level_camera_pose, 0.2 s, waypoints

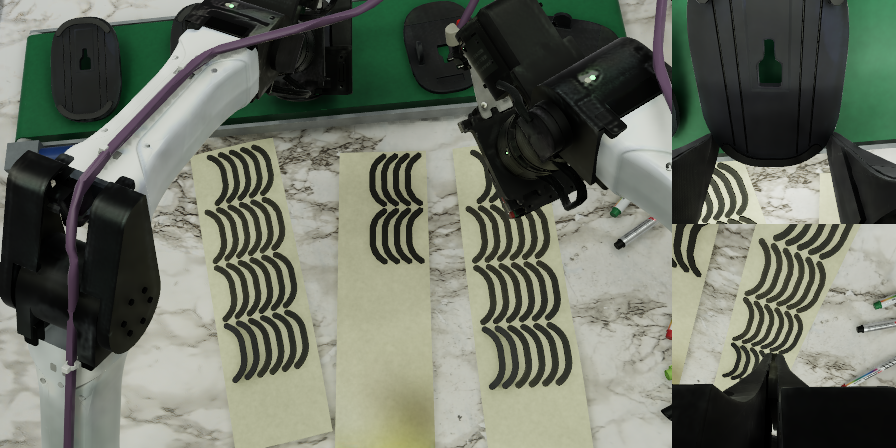R 107 712 317, -12 94 30, 92 -1 39, 0. L -117 784 508, 1 83 56, 100 2 -4, 80. Camera 852, -9 92 38, 100 9 0
R527678329488594530592499539000 L471696377501583556600502496080

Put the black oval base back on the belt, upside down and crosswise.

L472696380503581559600501494070
